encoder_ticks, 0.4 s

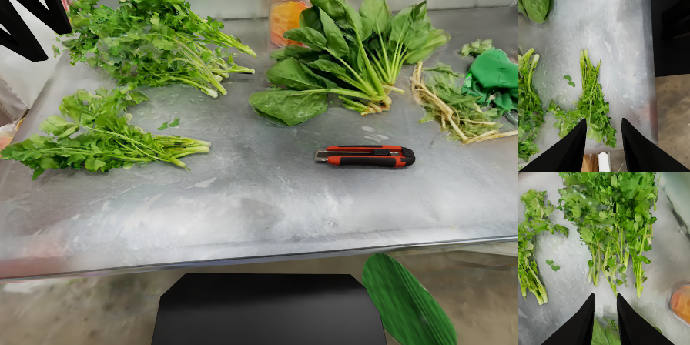R joints -103 11 94 -80 -103 -3 63, 611 97 181, 20 43 -88, 91 -41 1, 22. L joints 136 -54 -120 115 115 -41 -78, 405 197 219, -1 -16 -99, -100 9 0, 35. Torso joints 220. Base. Camera 220 24 318, 50 1 -86, 1 -100 0
872,2175,3114,1140,879,2019,2765,22,3599,1436,688,3360,3360,1580,1162,35,220,0,0,2048

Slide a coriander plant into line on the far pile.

872,2183,3089,1136,886,2020,2772,22,3599,1436,688,3360,3360,1580,1162,36,220,0,0,2048
